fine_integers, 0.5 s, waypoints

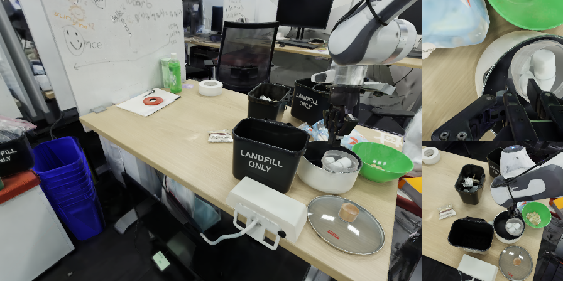R 472 -151 102, -19 15 -97, -79 56 24, 21. Camera 262 501 468, 65 -53 -54, -63 -78 1
47189,-15090,10204,13802,-26858,-3354,2143

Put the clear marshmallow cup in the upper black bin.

46373,-14829,6345,13991,-26676,-3301,2192
